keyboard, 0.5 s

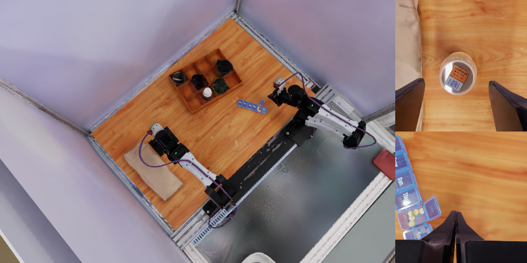R 404 1374 548, -66 53 53, 62 -1 78, 0. L -161 1344 280, -48 75 46, 70 1 71, 62. Camera 1467, 1 97 24, 100 -1 0

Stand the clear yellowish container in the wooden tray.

L> a1 f15 w1 k1 l1 x1
